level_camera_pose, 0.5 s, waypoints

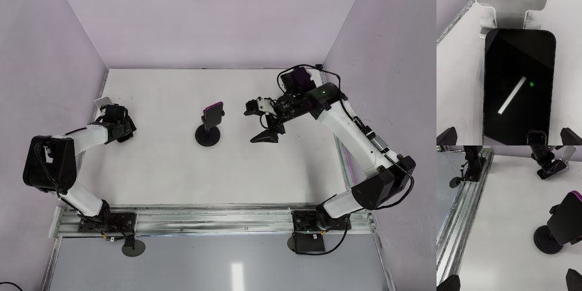R 99 649 392, -80 59 -9, -12 -1 99, 95. L -444 898 531, -32 80 51, 85 1 52, 95. Camera 948, -1 89 45, 100 1 0
R525662348420559491488499599095 L389724383468580551585501552095

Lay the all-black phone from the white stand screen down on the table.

L387731389469578554587500550095
